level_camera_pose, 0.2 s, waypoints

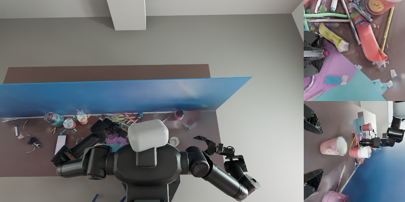R 281 1271 158, -91 31 28, 30 0 95, 77. L -265 1366 246, 15 98 -10, -54 0 -84, 11. Camera 1380, -1 93 36, 100 1 0
R570818289409531528530500595077 L434842312515598490446500416011

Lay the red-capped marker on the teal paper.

R570818289409531528529500596077 L436832307515598490446500416000
